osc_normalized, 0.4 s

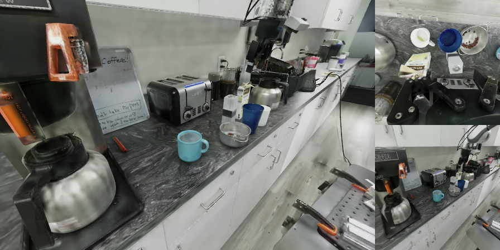R 527 40 259, 16 3 -99, -24 97 -1, 88. Camera 131 584 368, 75 -45 -49, -52 -85 -2

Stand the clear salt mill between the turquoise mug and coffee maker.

[0.086, 0.118, -0.178, -0.004, -0.005, 0.058, -1.00]
